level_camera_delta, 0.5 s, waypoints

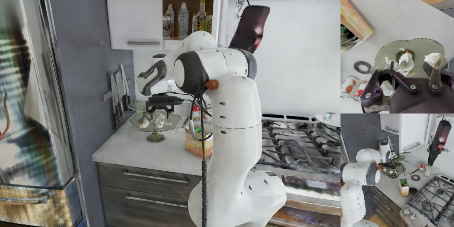R -54 461 1068, -3 97 25, -99 0 -12, 76. Camera 631, 0 38 93, 100 0 0

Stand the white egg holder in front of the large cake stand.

R498534521501494501494
